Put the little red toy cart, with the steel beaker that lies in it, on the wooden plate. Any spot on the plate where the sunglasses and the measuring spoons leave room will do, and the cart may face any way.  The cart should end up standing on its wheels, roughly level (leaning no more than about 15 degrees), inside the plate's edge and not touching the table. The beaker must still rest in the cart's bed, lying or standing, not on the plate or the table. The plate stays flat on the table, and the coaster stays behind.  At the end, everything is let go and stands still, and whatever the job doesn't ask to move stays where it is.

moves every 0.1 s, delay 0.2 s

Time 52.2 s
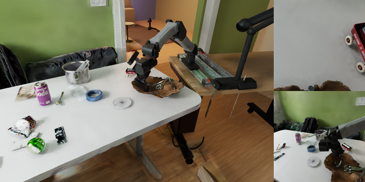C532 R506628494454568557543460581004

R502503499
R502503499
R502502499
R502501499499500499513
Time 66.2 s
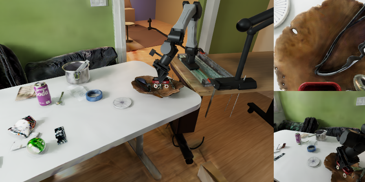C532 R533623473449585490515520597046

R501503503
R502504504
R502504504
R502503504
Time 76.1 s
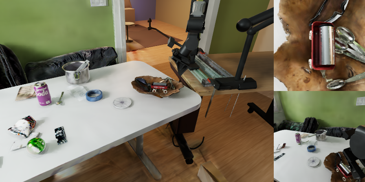C532 R558604467456589510518498598074

R497499497
R498499499
hold
hold
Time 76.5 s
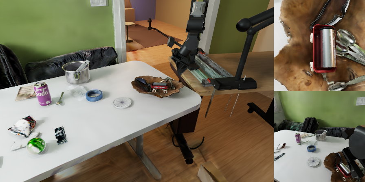C532 R557604467454588511519498598074

hold
hold
hold
hold
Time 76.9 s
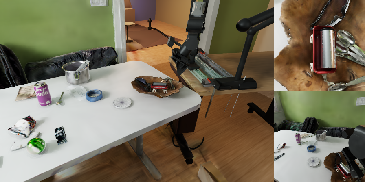C532 R557604467454588511519498598074

hold
hold
hold
hold
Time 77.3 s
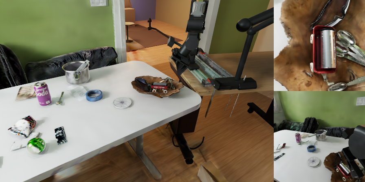C532 R557604467454588511519498598074

hold
hold
hold
hold
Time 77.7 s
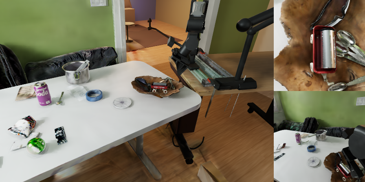C532 R557604467454588511519498598074

done
